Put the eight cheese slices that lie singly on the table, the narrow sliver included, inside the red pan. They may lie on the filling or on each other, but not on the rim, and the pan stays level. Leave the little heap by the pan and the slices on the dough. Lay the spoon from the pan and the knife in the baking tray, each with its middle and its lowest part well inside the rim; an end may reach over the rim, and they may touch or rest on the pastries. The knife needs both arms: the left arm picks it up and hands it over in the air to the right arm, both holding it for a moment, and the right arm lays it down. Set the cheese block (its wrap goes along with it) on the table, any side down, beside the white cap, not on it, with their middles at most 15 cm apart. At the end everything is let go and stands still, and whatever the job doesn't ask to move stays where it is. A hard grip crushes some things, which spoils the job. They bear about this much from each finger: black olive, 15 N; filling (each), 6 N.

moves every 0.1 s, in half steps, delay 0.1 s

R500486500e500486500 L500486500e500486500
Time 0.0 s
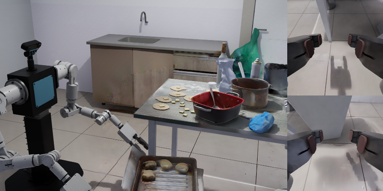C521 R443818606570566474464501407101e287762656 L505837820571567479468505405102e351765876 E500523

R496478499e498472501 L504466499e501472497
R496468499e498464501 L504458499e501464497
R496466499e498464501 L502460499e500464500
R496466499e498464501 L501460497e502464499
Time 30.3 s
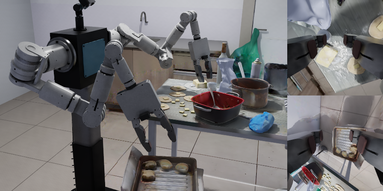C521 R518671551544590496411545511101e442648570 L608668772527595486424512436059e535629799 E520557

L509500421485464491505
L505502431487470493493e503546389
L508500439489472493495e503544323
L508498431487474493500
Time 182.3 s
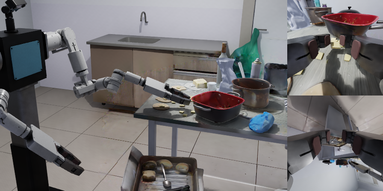C521 R426704556561574529465493593056e303679547 L566674686593537495493504400036e414671747 E520557

hold
hold
R500500500500500500505
hold
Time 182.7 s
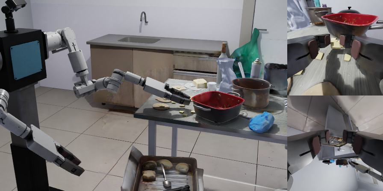C521 R426704556561574529465493593058e303679547 L566674686593537495493504400036e415671747 E520557

hold
R500502500500500500505
hold
hold
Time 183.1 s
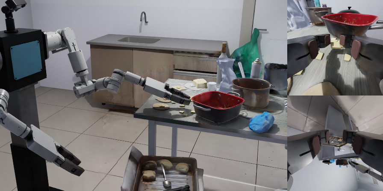C521 R426704556561574529465493593056e303679547 L566674686593537495493504400036e415671747 E520557

hold
hold
hold
hold
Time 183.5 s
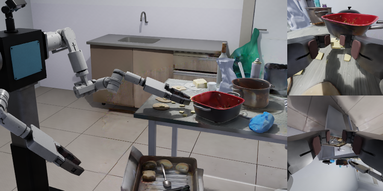C521 R426704556561574529465493593055e303679547 L566674686593537495493504400036e415671747 E520557

hold
hold
hold
hold
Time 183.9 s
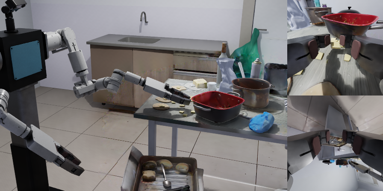C521 R426704556561574529465493593057e303679547 L566674686593537495493504400036e415671747 E520557

hold
hold
R500500500500500500505
hold
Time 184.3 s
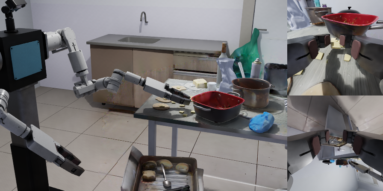C521 R426704556561574529465493593057e303679547 L566674686593537495493504400036e415671747 E520557

hold
R500500500500500500505
hold
hold
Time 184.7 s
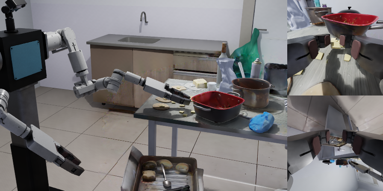C521 R426704556561574529465493593054e303679547 L566674686593537495493504400036e415671747 E520557

R500500500500500500506
hold
hold
R500500500500500500506
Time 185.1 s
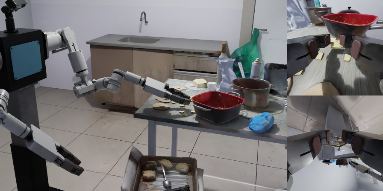C521 R426704556561574529465493593055e303679547 L566674686593537495493504400036e415671747 E520557

hold
hold
R500502500500500500505
hold
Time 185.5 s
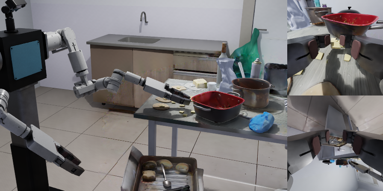C521 R426704556561574529465493593058e303679547 L566674686593537495493504400036e415671747 E520557

hold
hold
hold
hold
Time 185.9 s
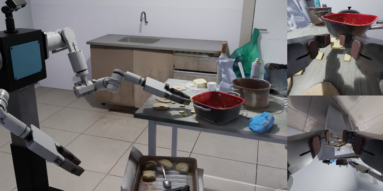C521 R426704556561574529465493593056e303679547 L566674686593537495493504400036e415671747 E520557

hold
hold
hold
hold
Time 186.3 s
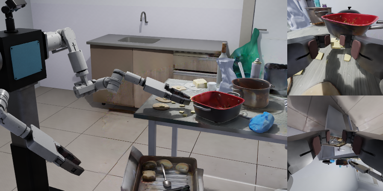C521 R426704556561574529465493593054e303679547 L566674686593537495493504400036e415671747 E520557

R500500500500500500505
hold
hold
R500500500500500500505
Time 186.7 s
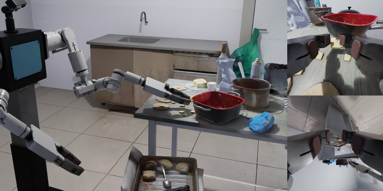C521 R426704556561574529465493593056e303679547 L566674686593537495493504400036e415671747 E520557

hold
hold
R500500500500500500507
hold
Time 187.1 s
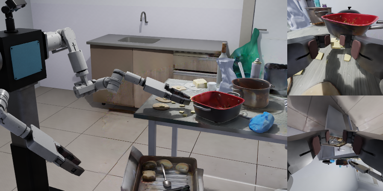C521 R426704556561574529465493593058e303679547 L566674686593537495493504400036e415671746 E520557

L494486504
R500502500500500500506 L487470509
L480434507498500504500
L476404507498500506500
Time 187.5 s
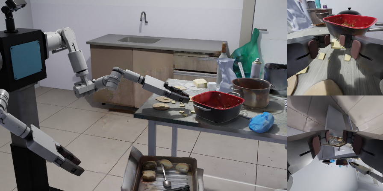C521 R426704556561574529465493593055e303679547 L564670687592538495493504400036e416670745 E520557

R500500500500500500505 L507384482498504506500
L536384460498508508500
L573436450498512506500
L599492448500516504500
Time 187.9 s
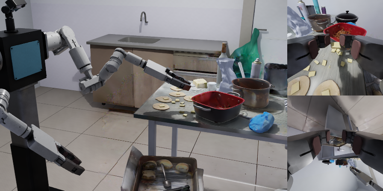C521 R426704556561574529464493593055e304679547 L568649683590543491488503401036e427658739 E520557

L604542460502516506500
L604554464500516504500
L602566468502516502500
L602564468502514502500
